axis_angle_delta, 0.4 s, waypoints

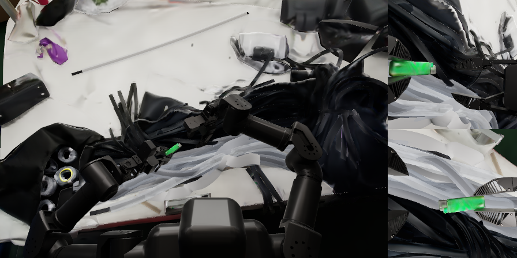R 450 17 188, -23 35 -91, 85 53 -1, 51. L 394 136 195, 48 -62 -62, -79 -61 -1, 23. Camera 43 50 1207, 42 -3 -91, -4 -100 1

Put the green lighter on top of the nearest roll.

right position: 1.6 -2.9 1.7; rotation: 0.07 0.06 -1.00 0.4; gripper: 7.8
left position: -1.1 5.8 -0.4; rotation: -0.09 -0.15 0.98 12.3; gripper: 1.2
